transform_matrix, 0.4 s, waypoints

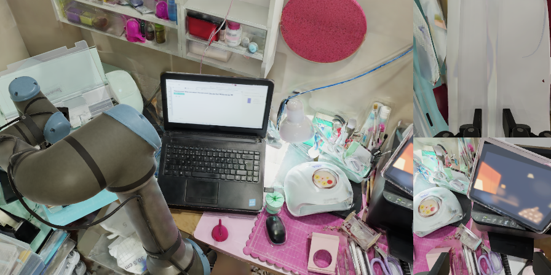R 377 -339 422, 47 0 -88, -2 -100 -1, 87. L 424 739 130, 6 9 -99, -86 -49 -10, 26. Camera -229 50 1174, 62 16 -77, 24 -97 0
right matrix: 0.883 -0.019 0.468 0.377 -0.023 -1.000 0.002 -0.339 0.468 -0.013 -0.884 0.422; gripper: 0.087
left matrix: 0.498 -0.865 0.061 0.424 -0.866 -0.492 0.092 0.739 -0.050 -0.099 -0.994 0.130; gripper: 0.026

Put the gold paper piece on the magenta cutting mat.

left matrix: 0.449 -0.892 0.061 0.412 -0.892 -0.442 0.097 0.727 -0.059 -0.097 -0.993 0.170; gripper: 0.045
